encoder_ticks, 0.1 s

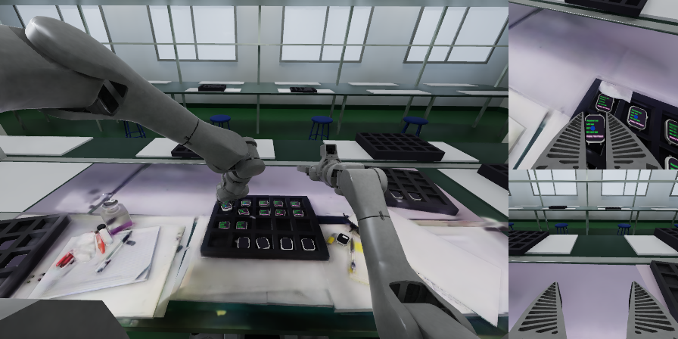R joints -67 0 -1 -103 0 -55 -1, 515 -228 118, 90 -1 -43, 0 -100 1, 119. L joints -22 18 134 -100 -166 -24 60, 370 131 50, 50 27 -83, 41 -91 -5, 34. Base. Camera -240 24 553, 86 0 -51, 0 -100 1
1287,2048,2041,881,2046,1417,2041,119,1800,2253,3573,908,158,1777,2731,34,0,0,2048

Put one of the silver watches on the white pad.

1287,2048,2041,881,2046,1417,2041,119,1777,2262,3565,893,149,1788,2743,29,0,0,2048
